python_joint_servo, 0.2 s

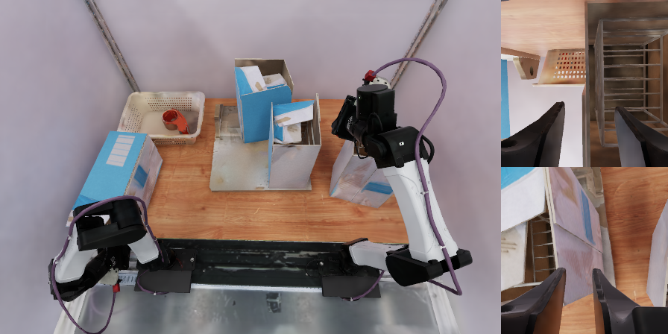R joints 20 71 96 -58 14 25, 306 -222 379, 84 6 -53, -9 -96 -25, 20. L joints 119 82 36 -72 36 -47, 66 439 96, 69 -4 -72, 8 100 2, 39. Camera -175 -3 952, 51 3 -86, 3 -100 -2
right.servo_j([0.349, 1.232, 1.683, -1.017, 0.236, 0.442])
right.gripper.move(0.020)
left.servo_j([2.069, 1.432, 0.632, -1.254, 0.626, -0.815])
left.gripper.move(0.039)

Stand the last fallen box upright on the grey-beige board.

right.servo_j([0.429, 1.310, 1.865, -1.039, 0.016, 0.675])
right.gripper.move(0.021)
